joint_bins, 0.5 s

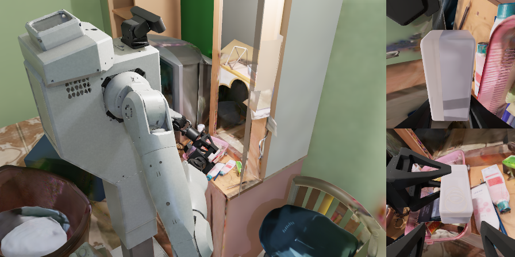R joints 15 -49 41 126 -61 -3 -24, 361 -62 127, 73 52 -44, 30 -83 -48, 60. L joints 13 46 -54 -109 -58 -15 14, 441 -12 115, 36 -82 -44, -14 42 -90, 37. Camera -426 -1042 1155, 49 67 -56, 81 -59 0

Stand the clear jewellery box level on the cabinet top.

123 132 128 121 125 125 132 169 128 128 128 128 127 127 127 85
